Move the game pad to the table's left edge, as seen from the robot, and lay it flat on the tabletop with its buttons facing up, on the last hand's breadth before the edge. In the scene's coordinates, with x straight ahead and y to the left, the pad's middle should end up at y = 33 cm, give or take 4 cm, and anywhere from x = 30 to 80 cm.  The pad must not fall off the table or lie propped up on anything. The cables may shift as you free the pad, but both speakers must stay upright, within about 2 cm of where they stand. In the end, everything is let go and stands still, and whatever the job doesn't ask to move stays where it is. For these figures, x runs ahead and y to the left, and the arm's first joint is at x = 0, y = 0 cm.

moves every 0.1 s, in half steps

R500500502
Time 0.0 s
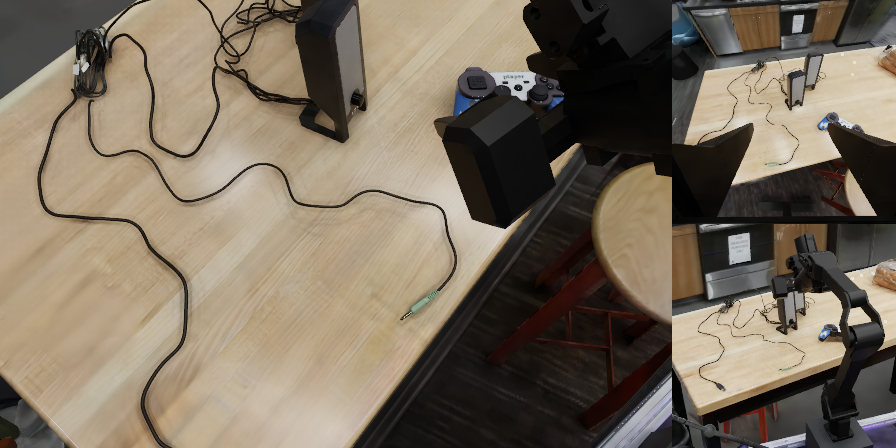C564 R530580315453566558578501562086

R499504510500496494500
R501508519499492487500
R501512529500490484500
R503518538499486481500
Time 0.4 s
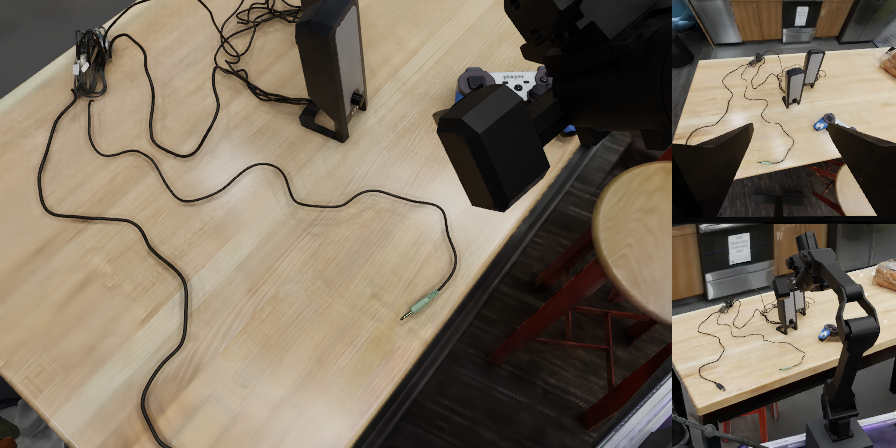C564 R531582319456571555575495566086

R505522545498482477500
R508526551496478474500
R512532559497476472500
R517536564494474474500
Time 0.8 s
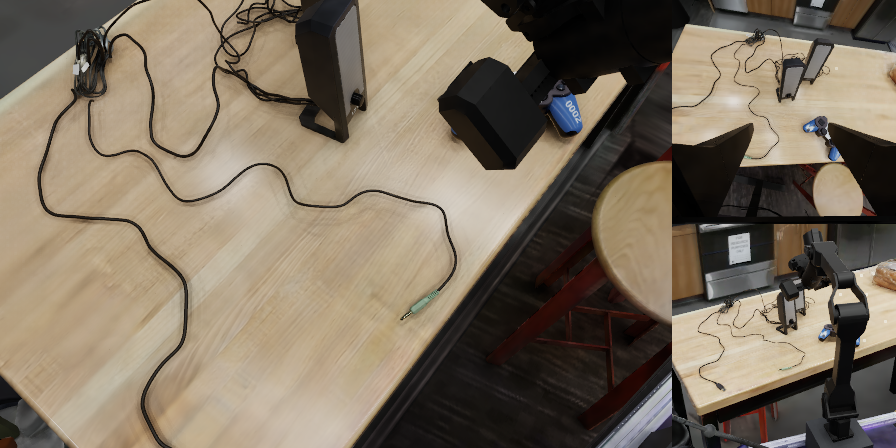C564 R533588330461579546562485577086

R520544569492472475500
R526548570491470477500
R532554570491468479500
R539558568492466482500
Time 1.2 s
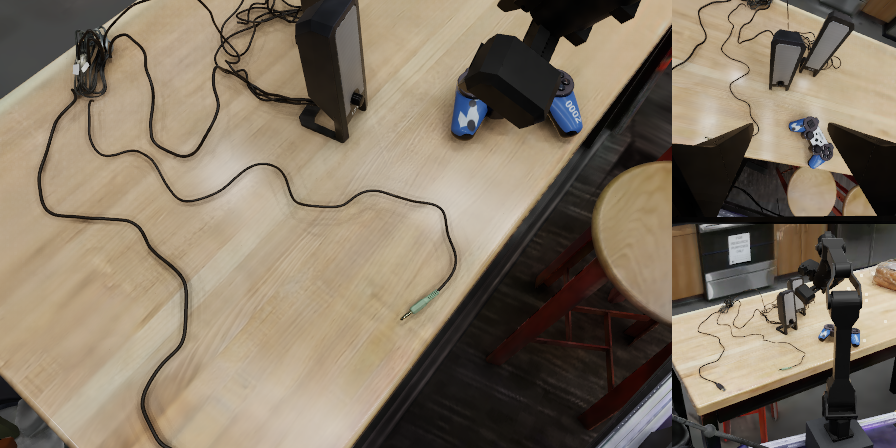C564 R538598344465588533542483589086

R543560565491466487500
R546562561490468489500
R548564555491470494500
R549562552493470496500
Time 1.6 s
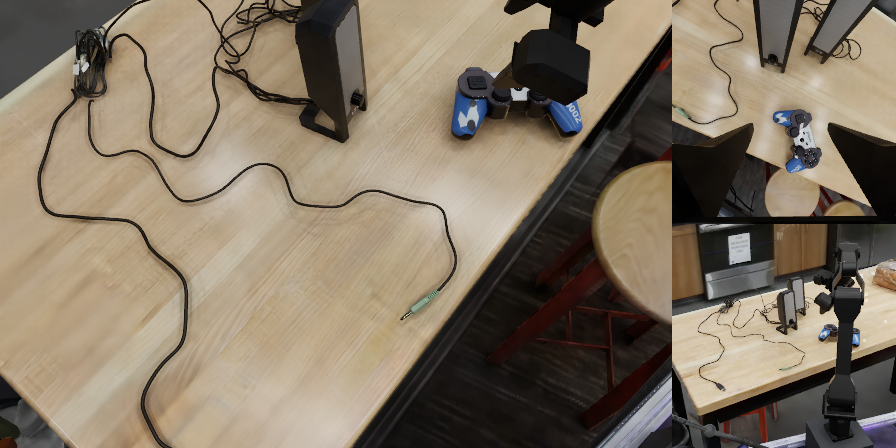C564 R547611356464591519521488597086

R549560543494472499500
R548556537494474500500
R544550530495478503500
R537542524497482503500
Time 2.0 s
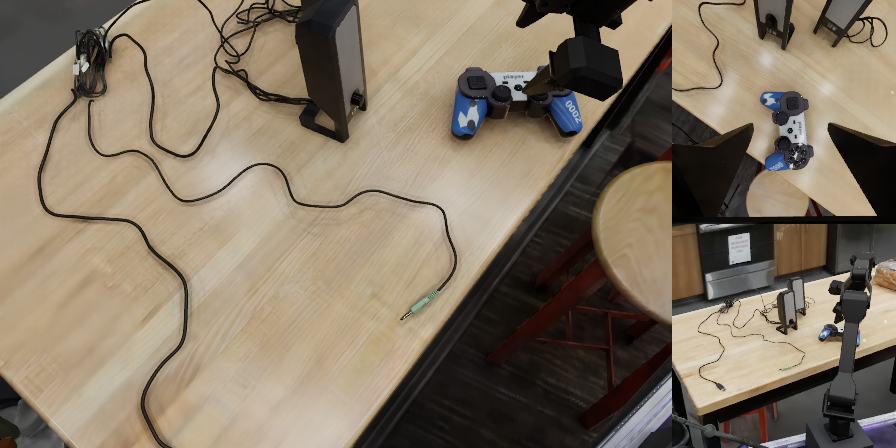C564 R557622362460591509504493600086

R531536518499486504500
R522526512499490504500
R515514508500494502500
R505504503
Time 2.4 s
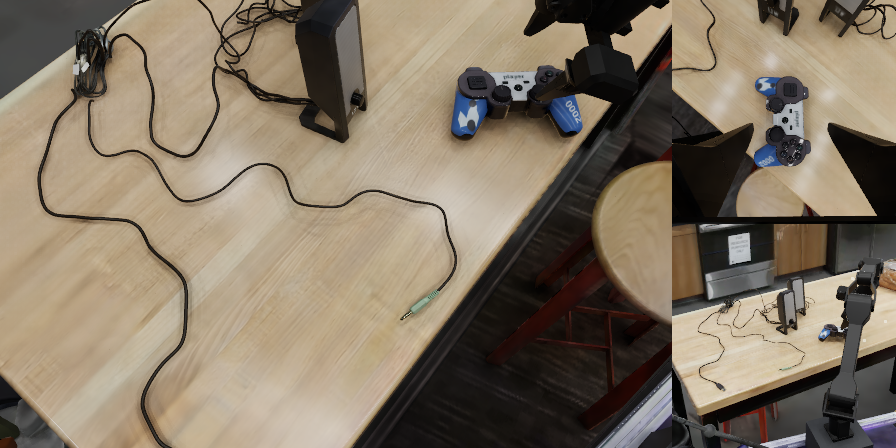C564 R561627365458591505499493600086

hold
hold
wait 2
R501512496496498499500
R502524492492498500500
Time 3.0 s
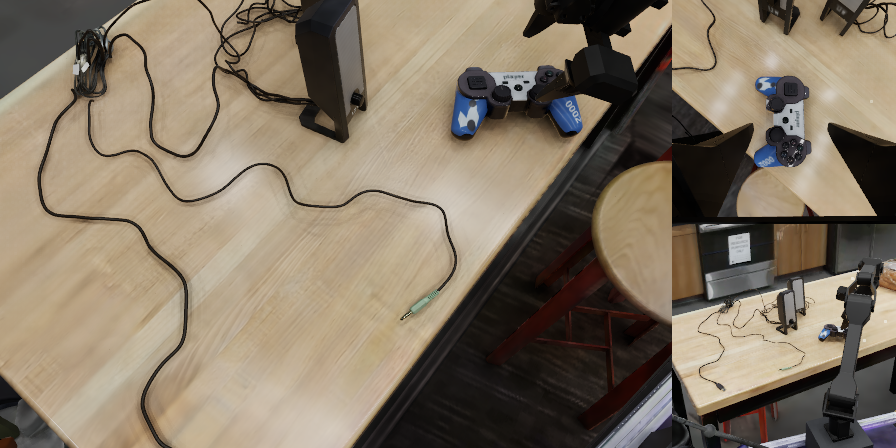C564 R561628364458591504498495600086

R502526490492498500500
R501526494494500500500
R500528498494500500500
R498530500494500500500
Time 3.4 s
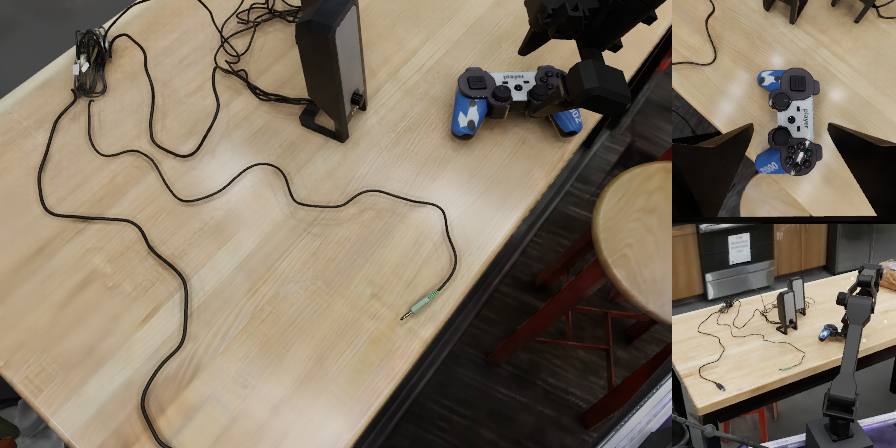C564 R561634363458591499497500600086

R500530500
R500530498494500499500
R500532498494500499500
R500522500
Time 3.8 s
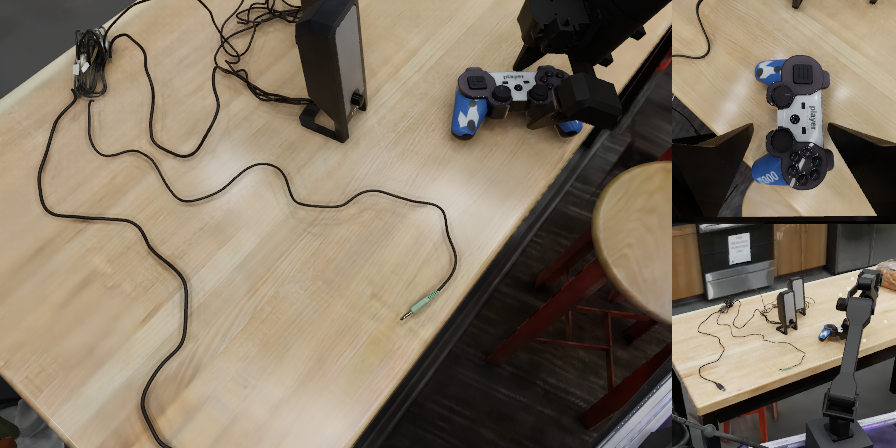C564 R561639363458591496497503600086

R500516500498500500500
R500508500498500500460
R500502500498500500460
R500500500500500500460
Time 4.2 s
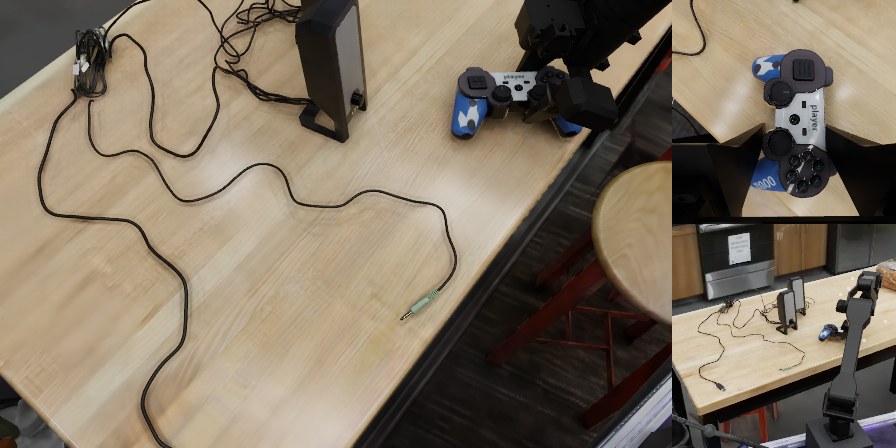C564 R561641363459591495498504600057

R500500500500500500460
R500500500500500500460
R500500500500500500460
R502490492
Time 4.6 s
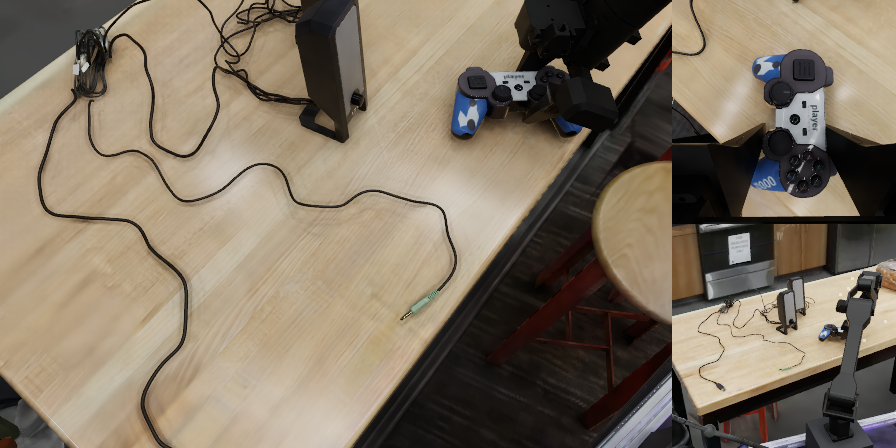C564 R561641363459591495498504600057

R503480486
R502474484
R504474484
R502474484
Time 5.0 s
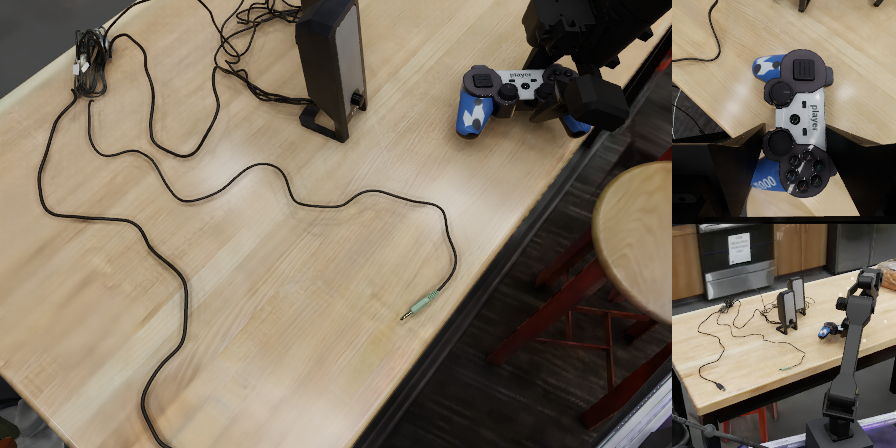C564 R561636360459591495498505600057

R504472484
R504474484
R502474482
R501482488
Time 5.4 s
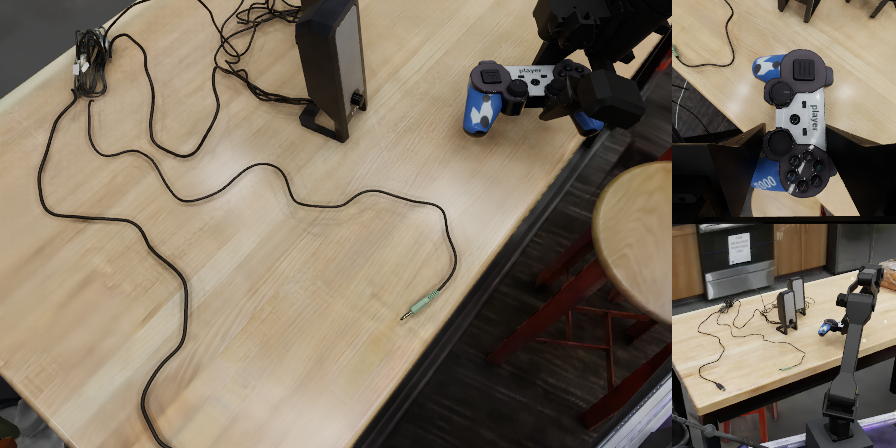C564 R562631357459591495498505600057

R501492496
hold
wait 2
R493496496
R465488485
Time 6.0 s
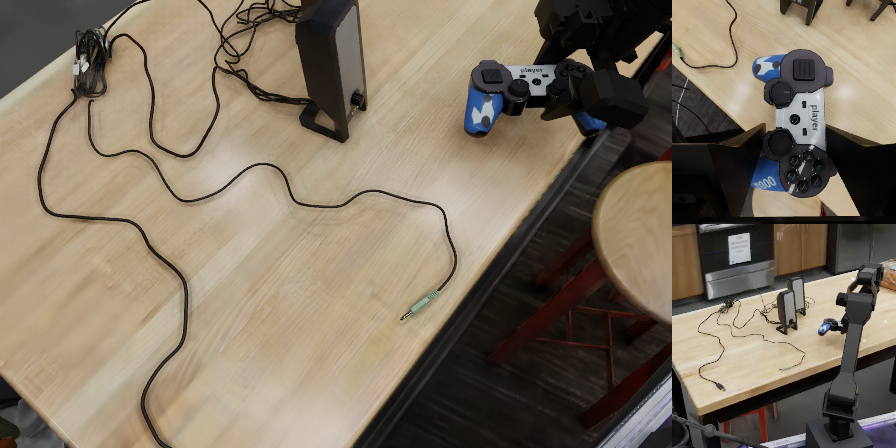C564 R561630356459591495498504600057

R432478466500504498490
R403468444500506498490
R389462426500508498490
R383462409502508500490
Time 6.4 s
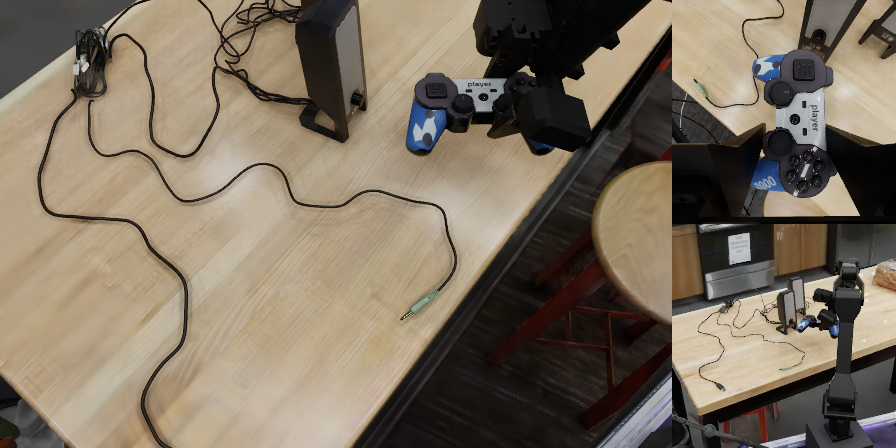C564 R542624344460592497501504600057

R389466393501510502490
R403472387501510504490
R419478389499508506490
R441486400499508506490
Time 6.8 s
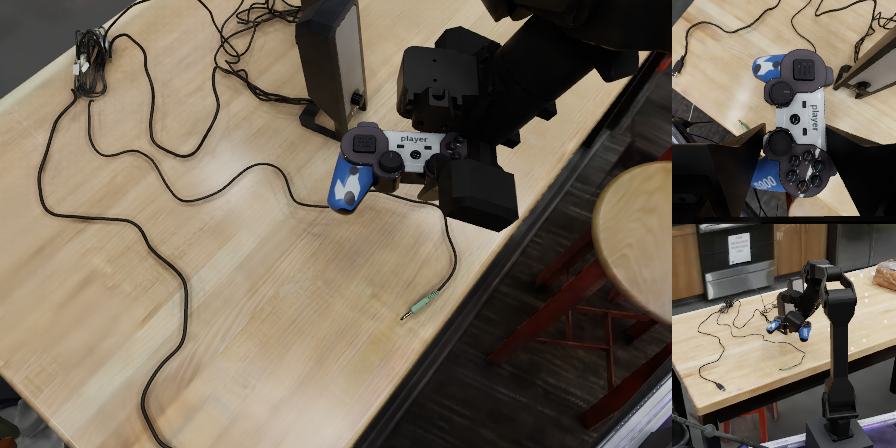C564 R524618321459591500507503600057

R458490421501506504490
R477496453
R492496482
hold
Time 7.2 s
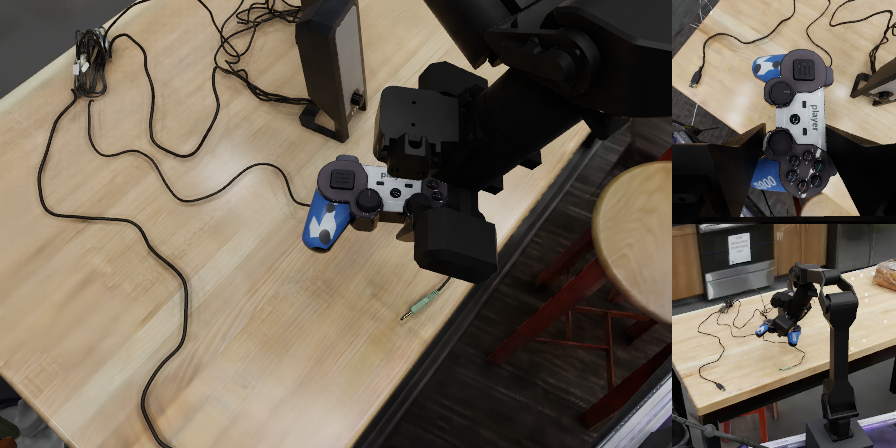C564 R520617313458591502509503600057

hold
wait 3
R491500502500502502490
R471502509498504500490
R444504517499508496490
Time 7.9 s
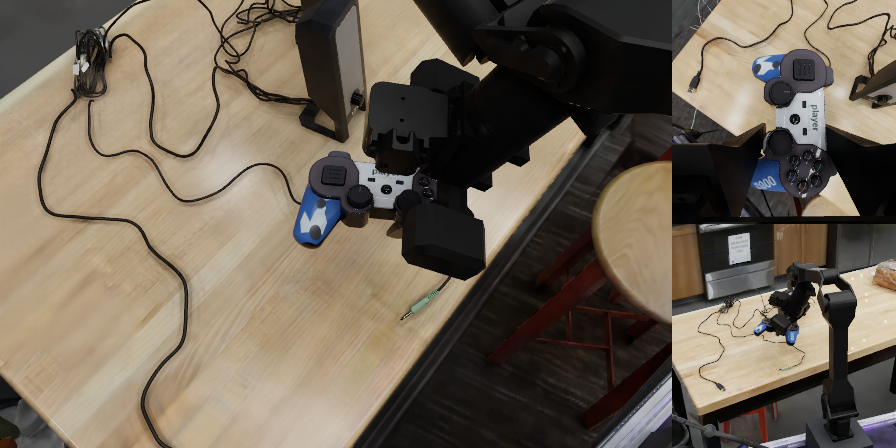C564 R516618314458591502511503599057

R415506520501514496490
R388510517503518497490
R365514511504520499490
R350520497504522501490
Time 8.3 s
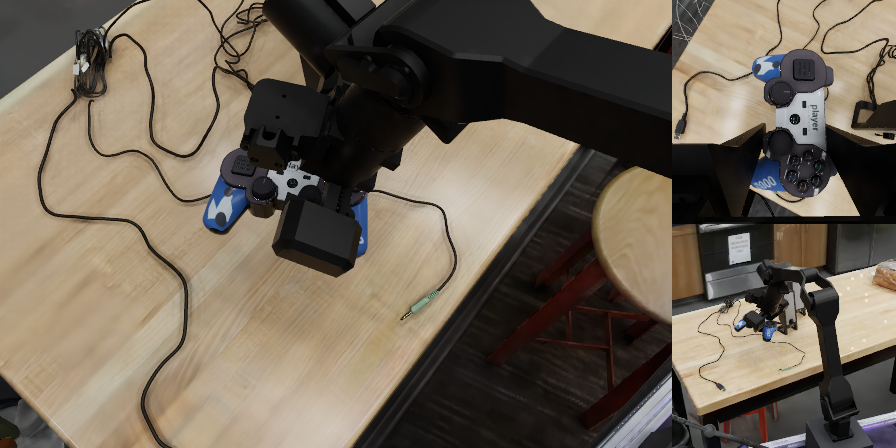C564 R493621317461592509523500597057

R339526482505524503490
R336532463505524505490
R342534446504524509490
R356534435503522513490
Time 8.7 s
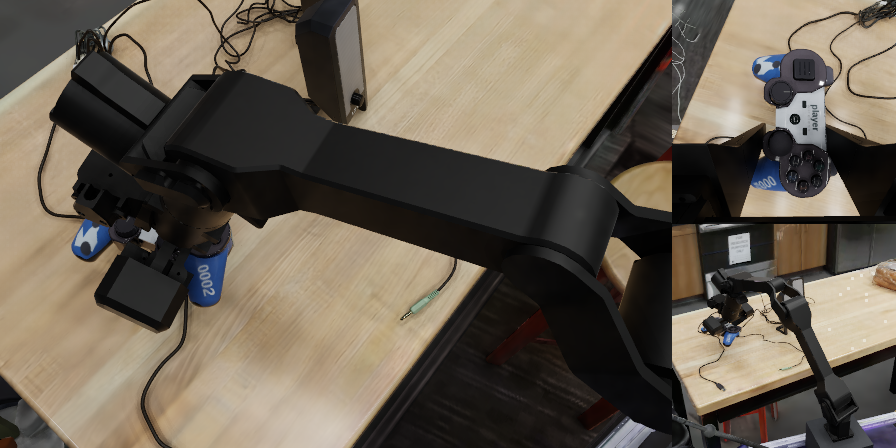C564 R461628308460590519539498592057

R375534431503522513490
R399532433501518511490
R427524445499514510490
R459514467500508506490
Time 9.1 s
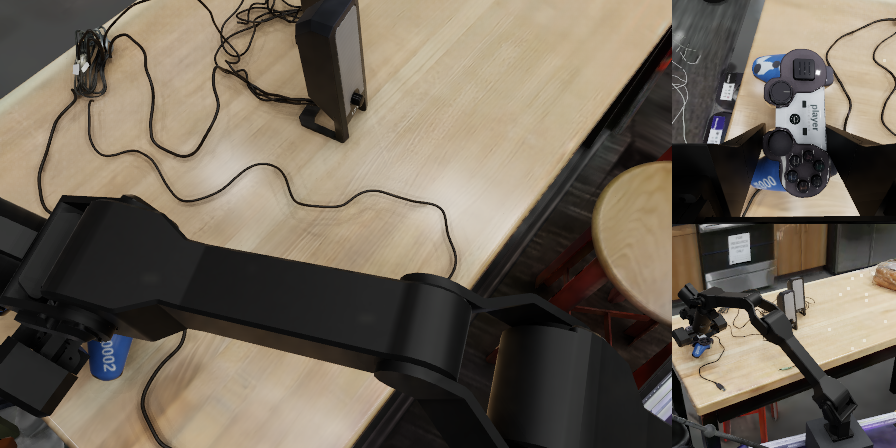C564 R443634295457587524549500587057

R484504490
hold
hold
hold
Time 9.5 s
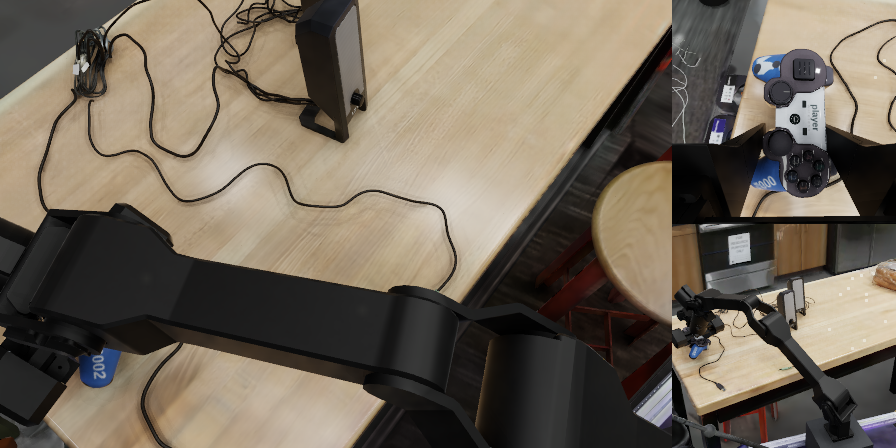C564 R442635294456586525549500587057

hold
R500510502
R499522504499500498490
R500524502
R500514502
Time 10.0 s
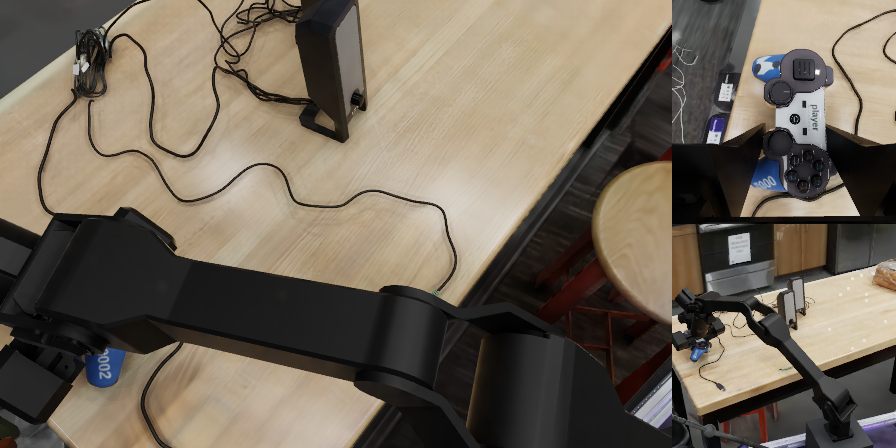C564 R442638295458587525550499587057

R500506500500500500529
R500502500500500500529
R499500498500498500527
R500502500498500500507
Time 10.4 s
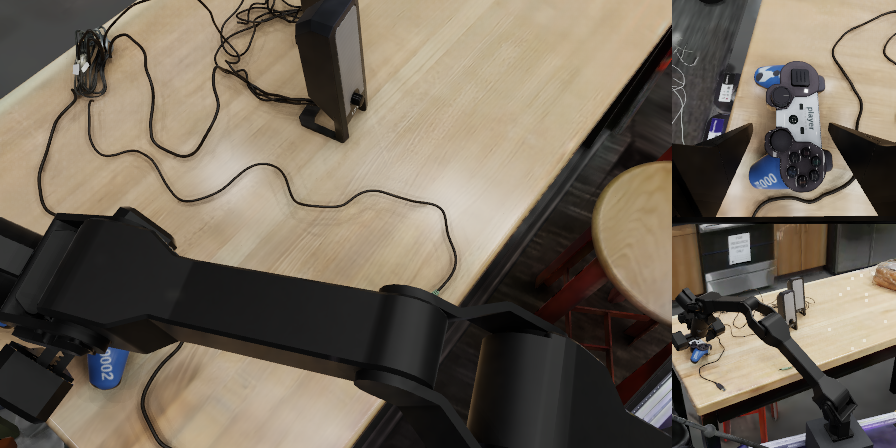C564 R442638295457587525550499587087

hold
hold
R502504500
R503490495
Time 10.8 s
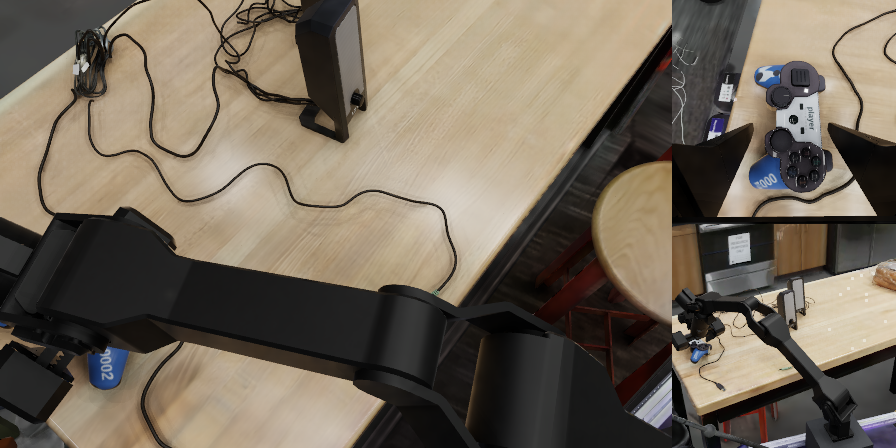C564 R442638295457587525550499587086

R508480494
R508470494
R510472494
R509474496
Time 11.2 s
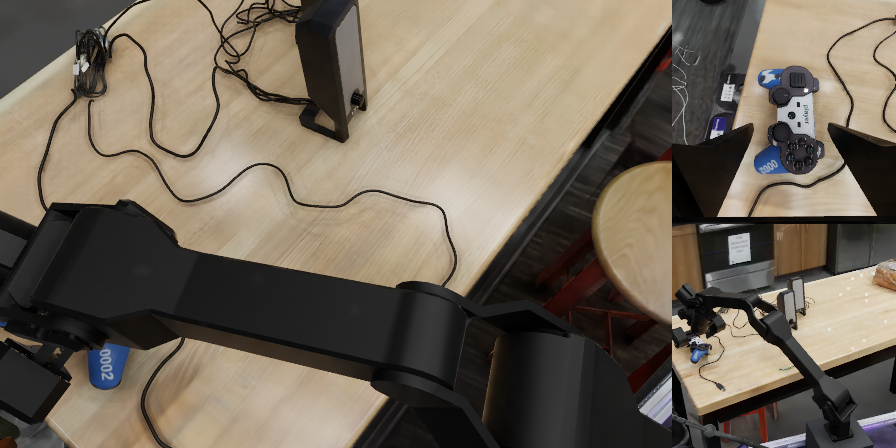C564 R444633294457587525550500587086

R510474494
R510472494
R510470494
R510470494
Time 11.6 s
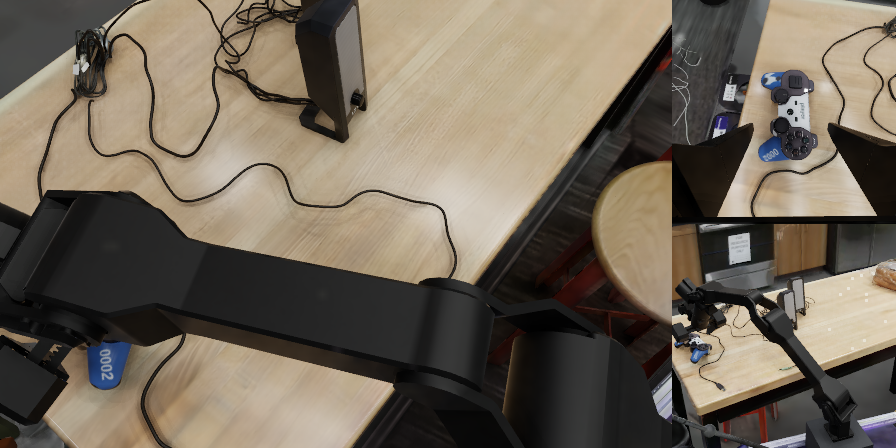C564 R446627293457587524549500587086

R508472494
R505484497
R500492500
hold
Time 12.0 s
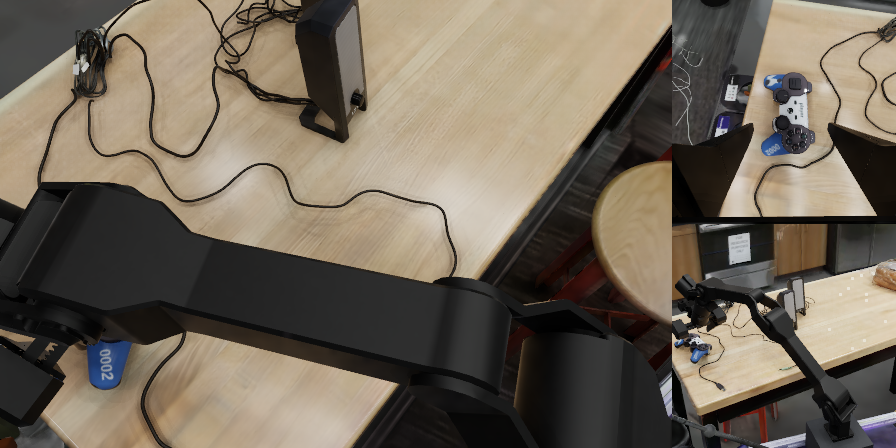C564 R446624293457587524549500587086

hold
hold
hold
hold
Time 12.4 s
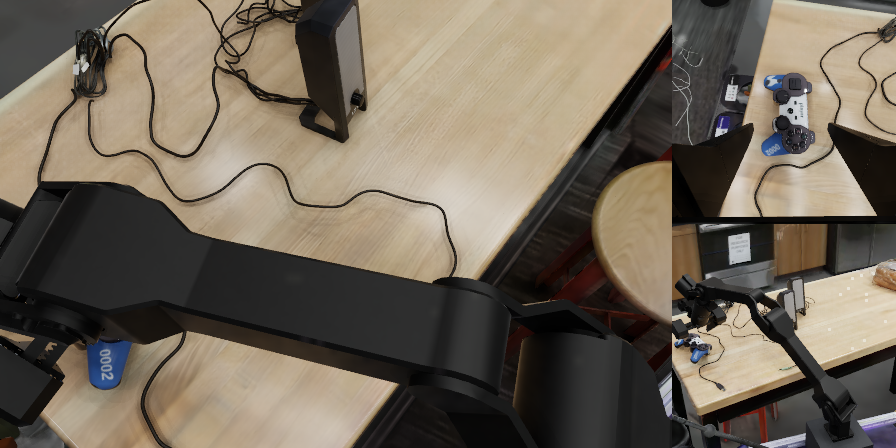C564 R446624293457587524549500587086

hold
hold
hold
hold
